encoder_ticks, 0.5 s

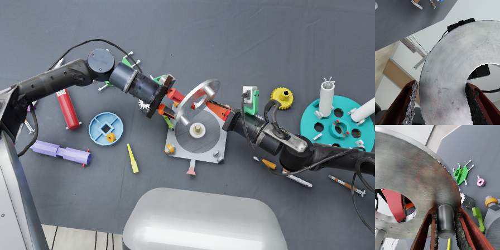R joints 16 137 -52 -93 -29 127, 432 -10 218, 50 83 -24, 36 -45 -82, 14. L joints -26 144 -91 -66 55 -36, 405 54 230, -34 -91 -24, 53 -40 75, 45. Camera 159 23 1027, 26 3 -96, 10 -99 0
2230,3602,1459,994,1716,3493,14,1757,3681,1015,1297,2679,1633,45

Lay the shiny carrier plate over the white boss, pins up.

2230,3601,1457,996,1722,3489,0,1756,3681,1015,1296,2678,1632,57
